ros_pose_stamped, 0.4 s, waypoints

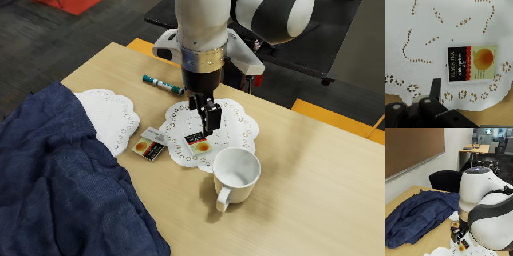R 517 88 87, 0 0 -100, 63 78 0, 80. Camera 937 309 615, -56 -32 -76, -49 87 -1
pose: {position: {x: 0.5173, y: 0.0882, z: 0.0866}, orientation: {x: 0.335, y: 0.942, z: -0.001, w: 0.002}}
gripper: {position: 0.0797}

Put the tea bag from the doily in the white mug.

pose: {position: {x: 0.5206, y: 0.0829, z: 0.0138}, orientation: {x: 0.321, y: 0.947, z: -0.001, w: 0.003}}
gripper: {position: 0.0792}
